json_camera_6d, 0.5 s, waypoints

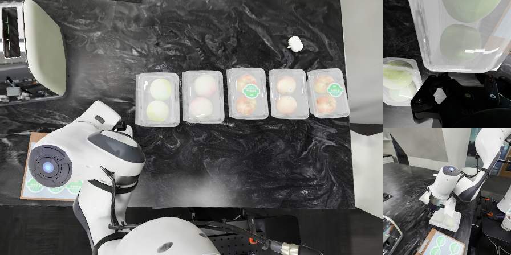R -264 -18 639, -14 -22 97, -99 9 -12, 68. Camera 700, 11 -13 -99
{"arm": {"position": [-0.264, -0.018, 0.639], "rotation": [0.060, 0.971, 0.230, -0.989, 0.090, -0.121], "gripper": 0.068}}

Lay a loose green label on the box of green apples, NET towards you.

{"arm": {"position": [-0.246, -0.010, 0.581], "rotation": [0.172, 0.964, 0.204, -0.977, 0.193, -0.089], "gripper": 0.068}}
